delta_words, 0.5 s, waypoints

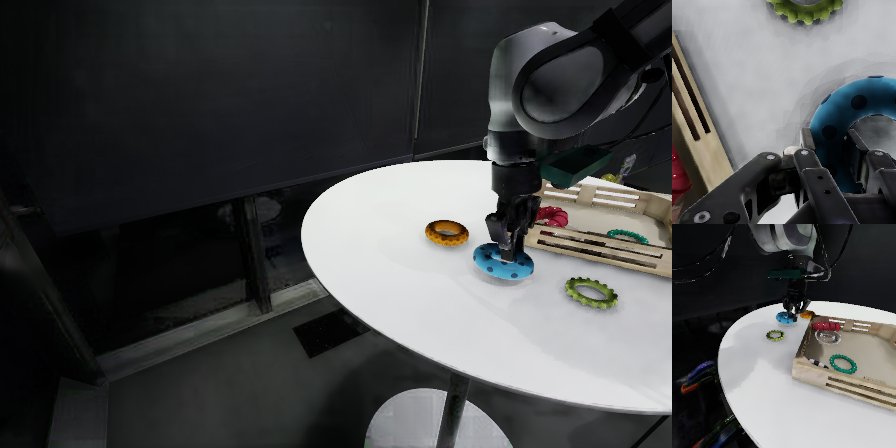R 306 329 491, 12 99 -12, -81 3 -59, 28. Camera 360, -2 47 88, 100 4 0

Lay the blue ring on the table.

R left 1 down 9 away 3 tipaway 2 cw 1 tipright 1 close 28
